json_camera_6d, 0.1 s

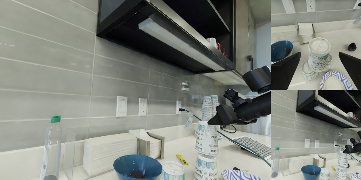R 310 122 493, -48 51 71, 86 10 50, 86. Camera 298, 6 -99 8
{"arm": {"position": [0.310, 0.122, 0.493], "rotation": [-0.183, -0.852, 0.490, 0.860, 0.103, 0.500], "gripper": 0.086}}

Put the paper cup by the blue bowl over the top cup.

{"arm": {"position": [0.316, 0.113, 0.484], "rotation": [-0.169, -0.867, 0.469, 0.860, 0.102, 0.501], "gripper": 0.086}}
